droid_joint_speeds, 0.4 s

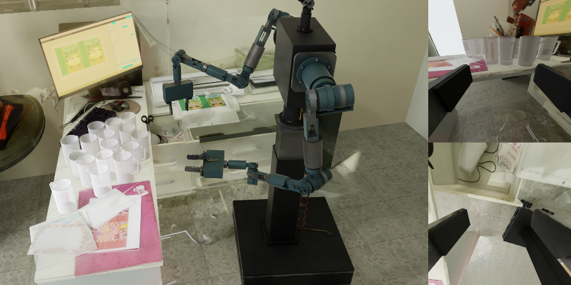R joints -65 100 108 -87 -17 108 50, 570 -349 84, 0 0 -100, -93 -36 0, 80. L joints -81 -88 148 -72 114 57 -119, 523 103 71, 99 -13 -1, -13 -99 0, 80. Torso joints 140. Base. Camera 505 1630 1222, -5 -82 -56, -100 6 0

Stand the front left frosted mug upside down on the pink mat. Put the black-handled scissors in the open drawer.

[0.00, 0.00, 0.00, 0.00, 0.00, 0.00, 0.00, 0.00, 0.00, 0.00, 0.00, 0.00, 0.00, 0.00, 0.00, 0.00, 0.000, 0.048, -0.001, 0.000]
